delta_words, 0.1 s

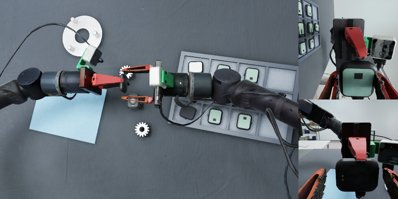R -193 669 144, -99 -17 3, 3 1 100, 58. L -212 666 149, 100 1 -3, 1 -100 0, 36. Camera 852, -21 97 15, 98 21 0

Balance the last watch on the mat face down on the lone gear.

R left 3 down 1 away 2 tipaway 0 close 29 L right 0 tipaway 0 close 12
